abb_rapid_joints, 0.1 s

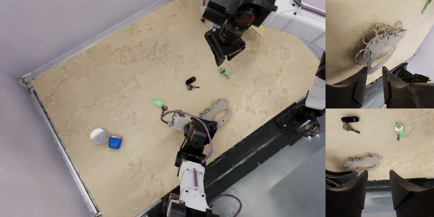R joints 31 116 119 -86 5 35, 322 -104 181, 12 -2 -99, -8 -100 1, 39. L joints -49 81 20 17 10 -82, 158 22 34, 32 -65 -69, 36 -59 72, 28. Camera 159 252 809, 20 -14 -97, -55 -83 0
T_ROB_R: MoveAbsJ [30.7,116.0,118.5,-85.8,5.0,34.7], vmax, fine, tool0;
T_ROB_R: g_MoveTo 38.8;
T_ROB_L: MoveAbsJ [-48.6,81.2,20.2,16.7,10.4,-82.0], vmax, fine, tool0;
T_ROB_L: g_MoveTo 27.5;

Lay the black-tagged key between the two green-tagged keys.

T_ROB_R: g_MoveTo 39.9;
T_ROB_L: MoveAbsJ [-47.4,76.5,19.7,9.2,10.6,-80.6], vmax, fine, tool0;
T_ROB_L: g_MoveTo 28.0;
